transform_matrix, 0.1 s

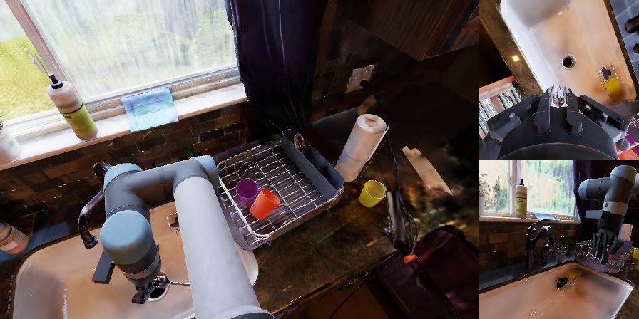R 403 128 170, 6 11 -99, 89 -46 1, 24. Camera 151 -1 861, 58 -26 -77, -41 -91 0
matrix: 0.455 0.888 0.061 0.403 0.882 -0.459 0.106 0.128 0.122 0.005 -0.993 0.170; gripper: 0.024

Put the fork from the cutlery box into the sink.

matrix: 0.358 0.933 0.042 0.439 0.928 -0.360 0.094 0.152 0.102 0.005 -0.995 0.051; gripper: 0.000
